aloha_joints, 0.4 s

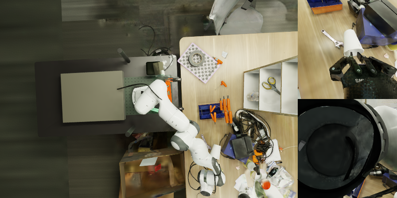R joints -41 75 -29 -57 66 100 28, 493 -510 58, 35 49 -80, 90 -40 15, 21. Camera 44 -2 1996, -4 -1 -100, 100 -1 -4
[-0.719, 1.312, -0.509, -0.995, 1.151, 1.753, 0.484, 0.26]

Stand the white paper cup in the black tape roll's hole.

[-0.585, 1.137, -0.511, -1.281, 1.182, 1.847, 0.432, 0.26]
